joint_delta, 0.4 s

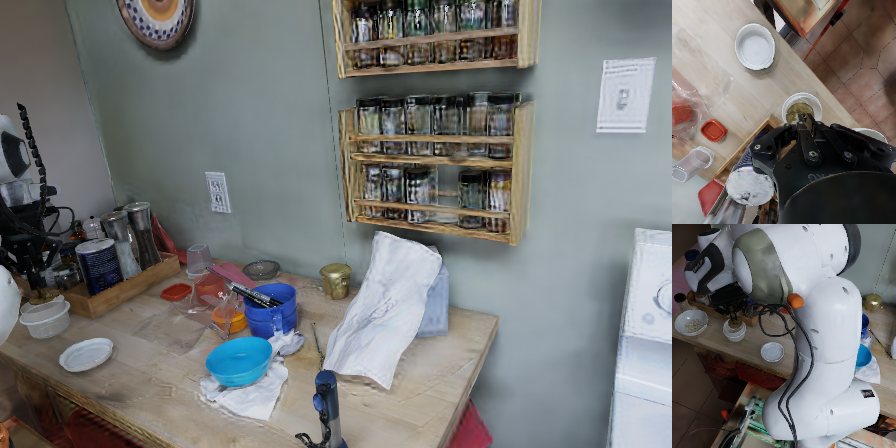R joints 32 13 23 -123 -7 129 15, 309 438 122, -7 -8 -99, -70 71 -1, 12. Camera -84 -595 521, 78 52 -34, 53 -85 -9

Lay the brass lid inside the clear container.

R512566490491462579528489
